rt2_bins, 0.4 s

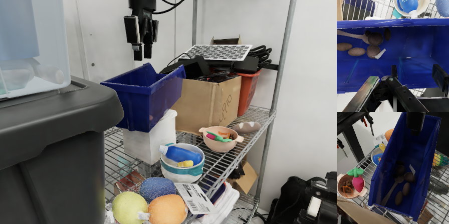R 788 -17 326, 3 3 -100, -41 91 1, 56. Camera 350 344 380, 65 -67 -36, -73 -69 -1

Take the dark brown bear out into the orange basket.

0 128 128 128 128 129 128 94
